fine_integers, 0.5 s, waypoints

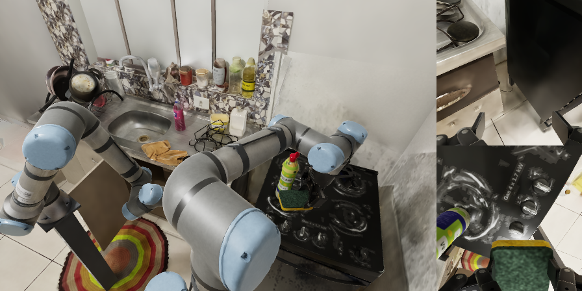R 499 -553 899, -15 19 -97, -79 -61 1, 66. L 392 -157 673, 62 -21 -75, -33 -94 -1, 88. Camera -116 -616 1628, 62 43 -66, 57 -82 0
49906,-55347,89864,-27142,13305,3372,6564,39247,-15687,67293,27992,-4810,10501,8760

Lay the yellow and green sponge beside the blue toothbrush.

49912,-55370,89854,-27137,13305,3382,2599,39984,-32362,81766,26152,-9290,9220,8748
